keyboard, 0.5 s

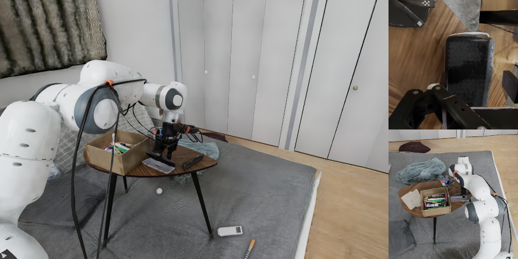R -142 514 824, -21 92 -33, -48 -39 -79, 70. Camera 567, 0 41 91, 100 1 0

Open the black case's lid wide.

> d10 f4 w4 i17 l10 x8
